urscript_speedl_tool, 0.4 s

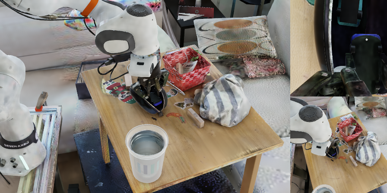R 14 814 913, 11 99 7, 85 -13 51, 31. Camera 867, -1 66 75, 100 1 0

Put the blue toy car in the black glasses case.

speedl(in_tool([0.001, -0.001, -0.001, 0.01, 0.01, 0.00]), a=5)
rq_move(254)
